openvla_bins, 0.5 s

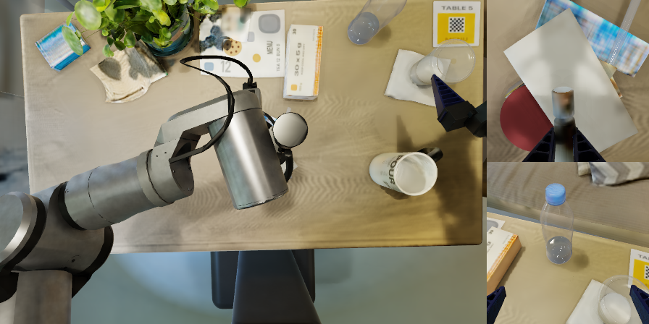R 355 -146 421, -21 -83 52, 95 -29 -7, 103. L 36 -19 581, 13 -6 99, 99 -8 -13, 16. Camera 699, -2 5 -100

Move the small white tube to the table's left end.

128 128 128 128 128 128 255 86 126 130 131 124 134 23
